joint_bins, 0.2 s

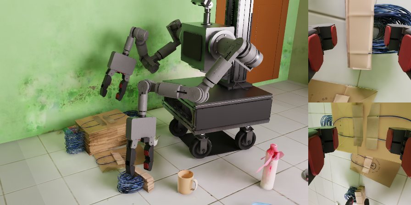R joints 150 -94 54 93 26 -119 -56, 548 -250 327, 39 10 -92, -89 -22 -40, 106. L joints -124 -102 140 -59 -5 95 -163, 522 298 84, 14 23 -96, 91 35 21, 106. Camera 933 1683 994, -32 -89 -34, -94 34 0

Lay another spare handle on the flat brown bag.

128 128 128 128 128 128 128 253 126 128 126 132 127 125 130 255
